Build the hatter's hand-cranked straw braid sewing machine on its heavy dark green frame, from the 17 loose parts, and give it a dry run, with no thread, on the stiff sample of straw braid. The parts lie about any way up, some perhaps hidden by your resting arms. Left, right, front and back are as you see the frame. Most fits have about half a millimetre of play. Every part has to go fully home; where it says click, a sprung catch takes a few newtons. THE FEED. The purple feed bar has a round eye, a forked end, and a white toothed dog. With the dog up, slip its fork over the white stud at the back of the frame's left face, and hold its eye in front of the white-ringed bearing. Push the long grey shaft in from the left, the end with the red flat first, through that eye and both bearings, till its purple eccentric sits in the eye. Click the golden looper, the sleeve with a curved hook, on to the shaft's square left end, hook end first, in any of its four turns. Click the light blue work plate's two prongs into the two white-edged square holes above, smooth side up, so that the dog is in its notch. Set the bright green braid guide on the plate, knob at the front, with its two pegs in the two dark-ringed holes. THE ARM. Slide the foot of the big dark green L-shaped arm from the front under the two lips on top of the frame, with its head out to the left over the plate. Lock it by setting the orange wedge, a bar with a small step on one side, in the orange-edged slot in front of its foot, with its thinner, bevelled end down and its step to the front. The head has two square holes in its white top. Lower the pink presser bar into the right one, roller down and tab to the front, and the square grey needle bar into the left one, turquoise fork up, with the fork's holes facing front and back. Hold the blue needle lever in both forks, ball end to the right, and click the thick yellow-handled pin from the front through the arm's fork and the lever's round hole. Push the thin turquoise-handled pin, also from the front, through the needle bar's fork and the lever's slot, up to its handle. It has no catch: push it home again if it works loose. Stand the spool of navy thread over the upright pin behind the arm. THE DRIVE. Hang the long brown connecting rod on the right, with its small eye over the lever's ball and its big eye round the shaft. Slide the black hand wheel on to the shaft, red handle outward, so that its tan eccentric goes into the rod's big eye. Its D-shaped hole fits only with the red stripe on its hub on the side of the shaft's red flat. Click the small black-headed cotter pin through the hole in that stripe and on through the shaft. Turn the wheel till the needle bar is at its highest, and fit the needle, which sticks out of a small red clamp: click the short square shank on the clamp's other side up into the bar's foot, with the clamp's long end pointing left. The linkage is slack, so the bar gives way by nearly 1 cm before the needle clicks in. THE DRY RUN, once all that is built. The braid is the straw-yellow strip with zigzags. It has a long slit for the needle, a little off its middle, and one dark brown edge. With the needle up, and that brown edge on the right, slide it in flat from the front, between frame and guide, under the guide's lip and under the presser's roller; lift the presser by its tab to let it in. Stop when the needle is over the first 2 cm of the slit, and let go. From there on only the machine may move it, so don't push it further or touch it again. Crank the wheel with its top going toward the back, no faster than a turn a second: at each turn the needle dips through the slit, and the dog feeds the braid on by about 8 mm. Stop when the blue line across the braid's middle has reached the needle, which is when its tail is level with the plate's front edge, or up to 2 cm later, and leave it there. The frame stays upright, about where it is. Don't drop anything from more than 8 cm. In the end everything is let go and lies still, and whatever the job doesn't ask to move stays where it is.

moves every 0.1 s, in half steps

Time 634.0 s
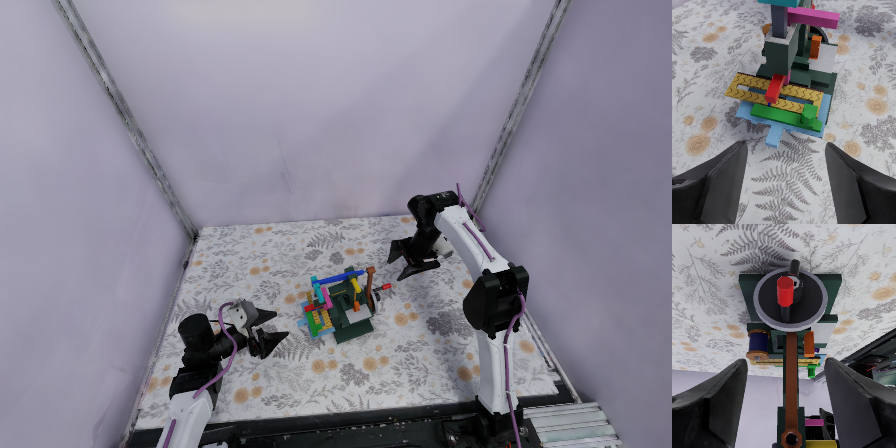C545 R541677375474596493535502406060 L463673336580514558559499419059

done
